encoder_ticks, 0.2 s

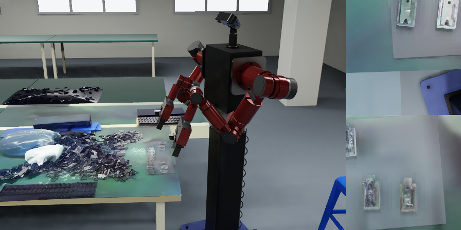R joints 143 -119 25 72 15 -116 -91, 380 -94 122, 38 -13 -92, -32 -95 0, 70. L joints -100 -119 128 -117 27 121 -5, 410 237 118, 32 -11 -94, -31 -95 0, 69. Camera 953 1674 855, -33 -88 -34, -94 35 0
3671,696,2333,2871,2215,726,1012,70,910,692,3505,720,2360,3423,1993,69

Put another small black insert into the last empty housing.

done
